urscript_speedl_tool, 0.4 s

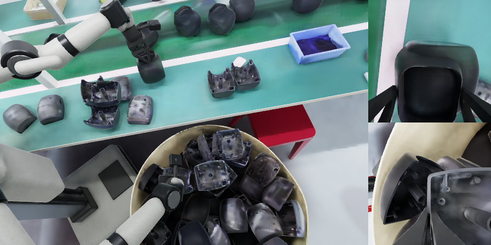R -152 808 101, -45 84 31, 88 47 2, 3. L -215 623 570, 27 95 -14, 34 -23 -91, 70. Camera 752, -9 92 39, 100 10 0

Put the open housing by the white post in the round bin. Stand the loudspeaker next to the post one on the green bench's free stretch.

speedl(in_tool([-0.012, 0.021, 0.037, 0.01, -0.02, 0.00]), a=5) # right
rq_move(255) # right
speedl(in_tool([-0.007, -0.014, 0.028, 0.01, 0.01, -0.03]), a=5) # left
rq_move(173) # left
